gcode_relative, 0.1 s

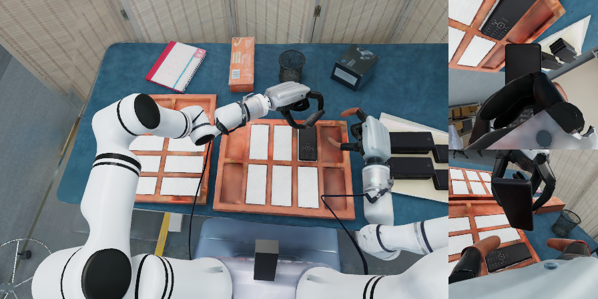R 417 -183 180, 53 77 -36, 85 -45 28, 65, tips -6 81 134, -13 139 147, -18 83 83, -33 84 73, -48 86 62. L 438 -111 197, -40 -69 -61, 68 -67 31, 54, tips 11 86 127, 27 131 147, 33 80 94, 46 78 77, 62 74 66. Camera 3 2 889, 43 15 -89, 9 -99 -12

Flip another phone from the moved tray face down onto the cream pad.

T1 G91 G1 X0.7 Y8.9 Z1.8 A2.9 B-1.2 C-0.4 S72.8
T2 G91 G1 X-0.9 Y-3.9 Z5.5 A-1.9 B2.8 C1.1 S32.4
